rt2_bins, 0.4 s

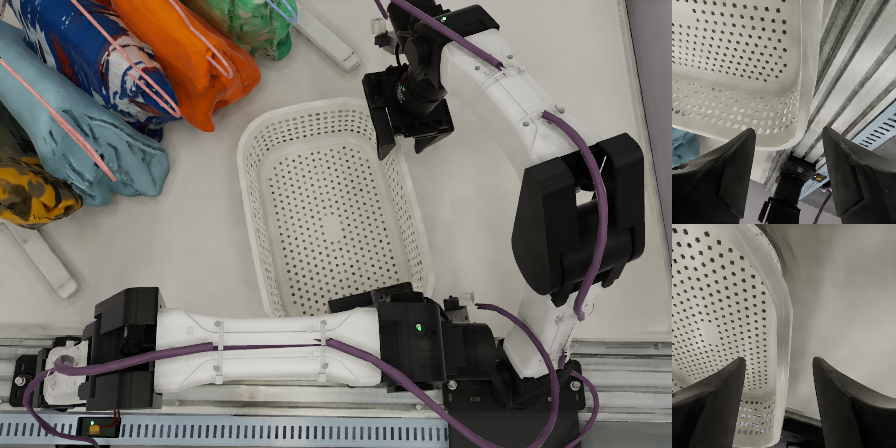R 332 -144 102, 8 20 -98, 26 -95 -17, 56. L 62 -66 120, 30 7 -95, -92 -24 -31, 55. Camera -28 -48 869, 30 -1 -95, 1 -100 1

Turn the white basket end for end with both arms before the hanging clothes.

0 105 121 139 118 121 129 98 151 146 145 131 135 73 98
